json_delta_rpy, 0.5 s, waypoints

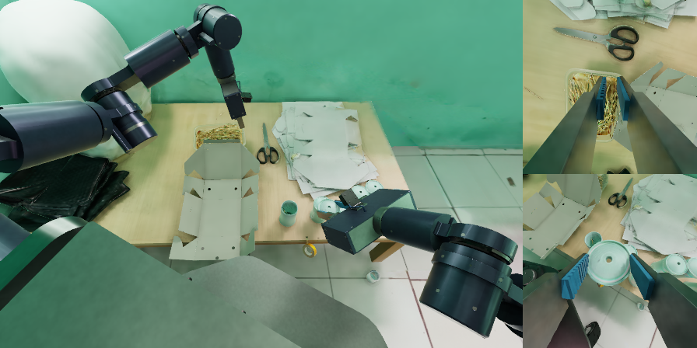R 460 17 172, 33 54 -77, 86 -52 0, 46. L 639 368 144, 6 -17 -98, -74 -67 7, 13. Base. Head 28 55. Camera 145 37 700, 51 26 -82, 46 -89 0

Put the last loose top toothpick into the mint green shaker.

{"right": {"position": {"x": 0.1, "y": -0.1, "z": 0.0}, "rotation": {"roll": 0.1, "pitch": 0.0, "yaw": 0.0}, "grip": 0.03}, "left": {"position": {"x": 10.9, "y": 78.3, "z": -24.4}, "rotation": {"roll": 8.8, "pitch": 3.4, "yaw": 12.0}, "grip": 0.15}, "base": {"forward": -0.2, "left": 0.0, "turn_left": 0.0}, "head": {"pan": -0.1, "tilt": 0.0}}
